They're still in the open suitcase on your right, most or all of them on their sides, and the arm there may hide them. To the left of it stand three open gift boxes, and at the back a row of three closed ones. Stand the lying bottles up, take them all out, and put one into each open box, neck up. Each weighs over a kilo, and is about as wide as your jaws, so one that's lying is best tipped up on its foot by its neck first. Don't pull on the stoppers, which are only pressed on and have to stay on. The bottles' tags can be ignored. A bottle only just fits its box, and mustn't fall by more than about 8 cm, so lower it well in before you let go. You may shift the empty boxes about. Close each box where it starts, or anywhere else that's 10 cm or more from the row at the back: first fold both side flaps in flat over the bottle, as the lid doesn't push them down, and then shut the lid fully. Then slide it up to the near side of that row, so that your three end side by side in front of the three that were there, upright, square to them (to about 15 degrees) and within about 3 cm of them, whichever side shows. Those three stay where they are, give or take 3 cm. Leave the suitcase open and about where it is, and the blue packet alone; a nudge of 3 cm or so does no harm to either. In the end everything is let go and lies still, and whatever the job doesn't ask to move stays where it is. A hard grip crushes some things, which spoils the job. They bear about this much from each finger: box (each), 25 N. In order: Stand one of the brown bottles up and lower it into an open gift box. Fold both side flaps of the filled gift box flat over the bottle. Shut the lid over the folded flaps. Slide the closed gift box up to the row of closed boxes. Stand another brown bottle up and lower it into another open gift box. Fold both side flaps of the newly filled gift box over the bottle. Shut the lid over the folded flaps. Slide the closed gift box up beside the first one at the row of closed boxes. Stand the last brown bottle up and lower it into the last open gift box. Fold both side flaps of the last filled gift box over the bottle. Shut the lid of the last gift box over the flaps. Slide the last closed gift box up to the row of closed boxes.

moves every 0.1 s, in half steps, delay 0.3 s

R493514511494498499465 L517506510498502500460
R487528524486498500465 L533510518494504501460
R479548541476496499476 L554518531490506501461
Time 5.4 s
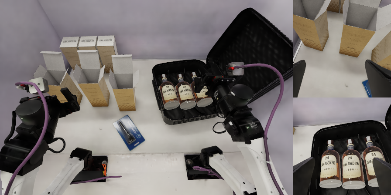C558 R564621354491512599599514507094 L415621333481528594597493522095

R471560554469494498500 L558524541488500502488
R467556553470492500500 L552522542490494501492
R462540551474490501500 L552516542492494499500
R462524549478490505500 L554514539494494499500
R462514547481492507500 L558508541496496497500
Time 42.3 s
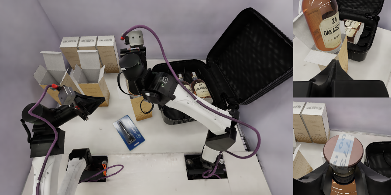C558 R487605366486516598599499514033 L460616330584494555555502416000

R521490477515502522490 L456562552471458524500
R517490478515502524490 L456560550475458523500
R511494478513500524490 L458558550479460523500
R508504481513500524490 L468558547484466520500
R504512483511498525490 L476560546488472516500
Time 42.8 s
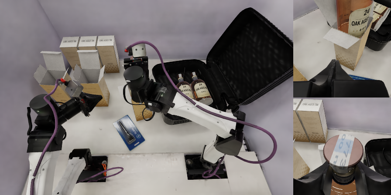C558 R489613364488512598599500512033 L453627340568514572573497431000

R498528484511496521490 L486570546493480511500
R494540487508494517490 L494576547497486506500
R487548496508490515490 L504568548502492504500
R480550503506488513490 L512558549508496501500
R472542520506490513490 L511524539512498498500
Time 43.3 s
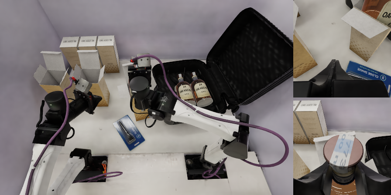C558 R491619362489508599599503511033 L449642347553530579583497445000

R466534535506490513490 L508498529514498498500
R456536550503494510490 L505474520516498496500
R450556563501496504490 L506472513514500496500
R433562559498494500490 L505480509510500497500
R418546549498490502490 L505484505508502497500
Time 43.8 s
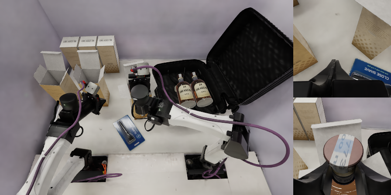C558 R491629364488507599599504512033 L450655352550534580585498447000

R406512534503486510490 L504488503506502497500
R398480525506484517490 L504494501
R414468517509486521490 L504498499
R427474512509488519490
R448492501506488513490 L504502498
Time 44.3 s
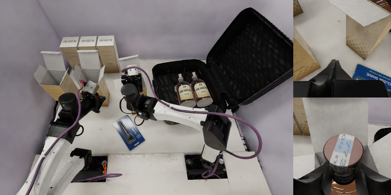C558 R482644373491512599599497510033 L450652354550529581585501447000

R461506497503490508490 L504502498
R469514496501490504490
R473516497498490500490
R475518495498490502490
R475520495498490502490
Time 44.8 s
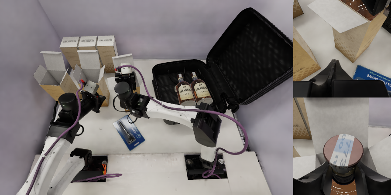C558 R475643376489510599599500511033 L450651354550529582585501447000

R475524495498490500490
R475530495498490500490
R475528495498490500490
R475526495498490500490
R477524495498490502490
